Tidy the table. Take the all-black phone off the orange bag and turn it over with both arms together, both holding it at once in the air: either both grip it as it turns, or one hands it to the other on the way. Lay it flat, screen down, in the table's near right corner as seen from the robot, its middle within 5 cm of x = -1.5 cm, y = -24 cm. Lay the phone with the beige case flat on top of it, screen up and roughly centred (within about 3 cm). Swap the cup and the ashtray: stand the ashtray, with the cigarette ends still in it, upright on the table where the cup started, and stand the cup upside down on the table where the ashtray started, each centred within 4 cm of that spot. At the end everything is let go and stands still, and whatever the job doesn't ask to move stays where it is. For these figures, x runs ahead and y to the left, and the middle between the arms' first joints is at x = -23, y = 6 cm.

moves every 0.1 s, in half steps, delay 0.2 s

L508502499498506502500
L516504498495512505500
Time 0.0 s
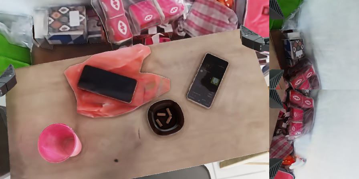C574 R577660344465558574590499543108e593653223 L410664315510559580599499488108e440658199

L535512496492524513500
L551518494488536519500
L561524493483544520500e415470484
L565524494483546522500e412464495
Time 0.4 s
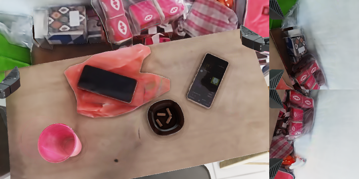C574 R577660344465558574590499543108e593653223 L415664314516563576597505476108e434656197

L566524490483546524500
L571522493483548524500
L567520494485548524500
L565520494485548524500
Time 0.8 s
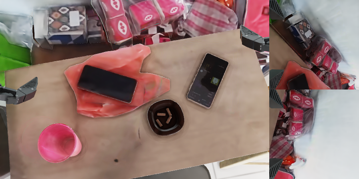C574 R577660344465558574590499543108e593653223 L428669312527575561582515444108e418649198

L565520494485548524500
L565520496485548524500
L565520496483546524500
L563518496483546524500
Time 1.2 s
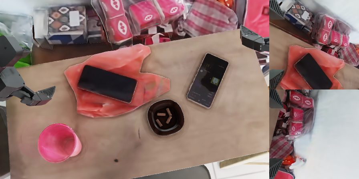C574 R577660344465558574590499543108e593653223 L442673310531586541554519418108e407640207

L563518496485548524500
L563518496485548524500
L565518496485548522500
L565516498485548522500e518462587
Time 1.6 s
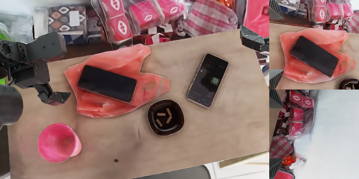C574 R577660344465558574590499543108e593653223 L455677308526595520520515403108e405634222

L557516499487544523500e520456585
L551512498487540523500
L537510496490528515500
L522506501495518509500
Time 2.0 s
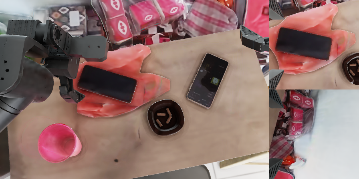C574 R577660344465558574590499543108e593653223 L468681307515599502485504401108e409628238

L506504503497508506500e499476522
L504502502e492478513
L494500503
hold
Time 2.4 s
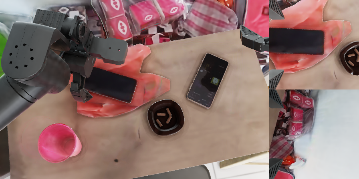C574 R577660344465558574590499543108e593653223 L473682307509600497474499403108e413625245

hold
hold
L504510502500502496486
L507522507501504494486
L507540507499504492488
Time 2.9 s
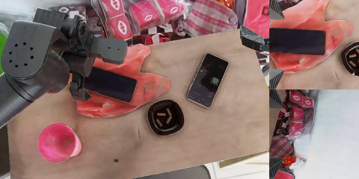C574 R577660344465558574590499543108e593653223 L473682307509600497473500404107e412624245

L513550506497504490493e502500500
L512550501499502494500e502498502
L502542500
Re512496497 L502528496
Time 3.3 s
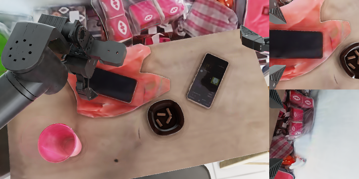C574 R577660344465558574590499543108e593652223 L475690309515599497471502404093e413625245

Re514496498 L505520495
R504500499 L502510498
L502506498
L502502498498502500468
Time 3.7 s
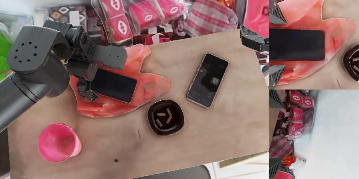C574 R577659344465558574590499543108e594652223 L475695309515599497471502404093e413625245

L502502498498502500468
L502502498500500500474
L502500500500500500487
L502500500500500500487
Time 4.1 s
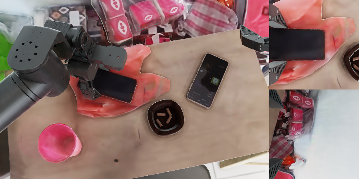C574 R576660344465558574590499543108e594652223 L475695308515599496471501404075e414626245

L502500498500500500487
R490496497500496502500 L502488498
R481492494501492504500 L500474500
R463482489503482510500 L503448504499498492490
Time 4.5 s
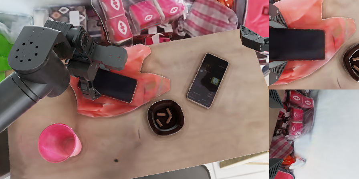C574 R576659344465558574590500544108e594652223 L476695308515599497471501404075e413625245

R450474484502476514500 L507426509500494484490e477470503
R442468481504472515500 L512420514499490472490e472474495
R432462480506468517500 L516420516496488463490
R428462479504468519500 L520428517493486455490
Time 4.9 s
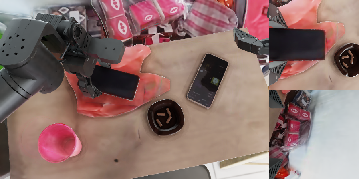C574 R567655341450553568583506556108e596652223 L478685308524597495473501404075e411623244

R426460479504466519500e518492514 L522436517494484451490
R422458478506464521500e518492518 L520440517492482451490
R426462477506464519500 L520440515492482449490
R422462478504464519500 L520440515492480449490
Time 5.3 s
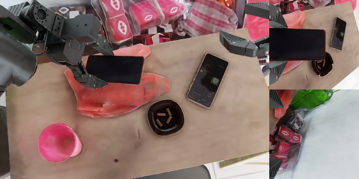C574 R551647336427542554564515575108e598651225 L484670310555583494483504402075e408624240

R422460478504464521500 L521440513492482449490
R420456478506464521500 L523438513492482449490
R420458478506466521500 L522440515492482449490
R418458476506464521500 L523440513492484449490
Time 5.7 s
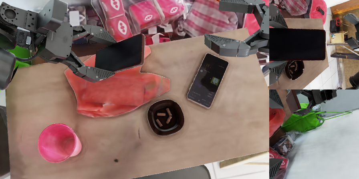C574 R535639330410529533539520590108e598650231 L489657313583556498497502400075e408629235

R418458476504464521500e488492547 L523440513492484449490
R422460478504464521500e486490549 L523438513490482448490
R426462477506466519500 L521440513490482448490e550554468
R432466480504470517500 L519444510494486451490e556552471
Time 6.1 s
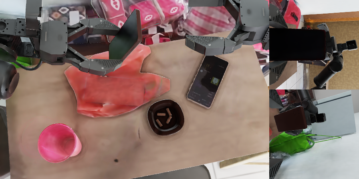C574 R518630324401514508511521597108e595649239 L495644315597522507508494401075e413637229

R436468482504472517500 L519444510494486453490
R455476488503480512500 L509462509494488469490
R469482492501486508500e499490524 L506476503496494481490
R484490496501494504500e508492513 L502484500501498490490
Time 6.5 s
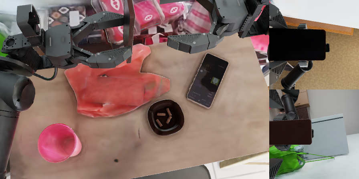C574 R506624320401502488489518598108e590647247 L499633318598490517515484402075e422646224

R496500501 L500492500
L498496502
L498496502
L498494500
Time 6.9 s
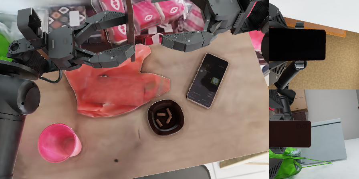C574 R503622319401500484484517597108e590646250 L500631318597484518516483403075e425648223

L498494500
L498496500
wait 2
R490498499500500500490
R480498498500498500490
R465496494500498502491
R454496494500500502495
R457498493e495498505
